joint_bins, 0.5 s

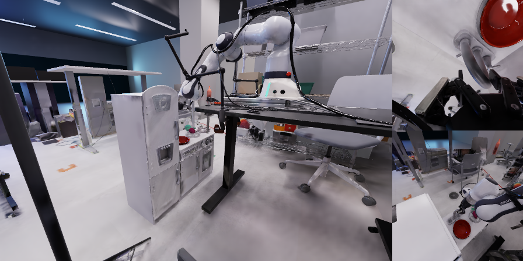R joints -14 81 26 -81 -22 172 -35, 696 162 143, 25 33 -91, -70 71 6, 53. Camera -240 977 434, 62 -73 -29, -77 -64 0

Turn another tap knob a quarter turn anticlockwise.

121 100 127 94 123 134 131 155
